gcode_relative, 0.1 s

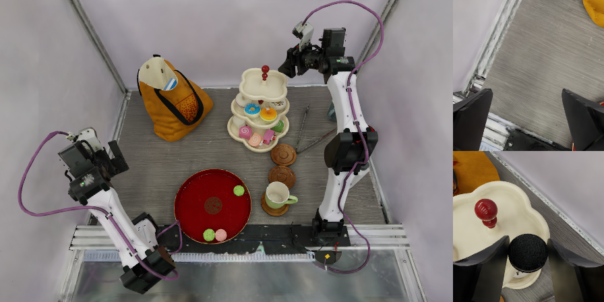R 540 -191 332, 65 67 -36, 72 -69 0, 45. L 178 418 248, 69 33 -65, 43 -90 -1, 86. Camera -185 -6 963, 50 4 -86, 1 -100 -4

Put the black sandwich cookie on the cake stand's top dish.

T1 G91 G1 X0.7 Y0.3 Z-0.9 A0.0 B0.0 C0.0 S38.2
T2 G91 G1 X0.0 Y0.0 Z0.0 A0.0 B0.0 C0.0 S85.9
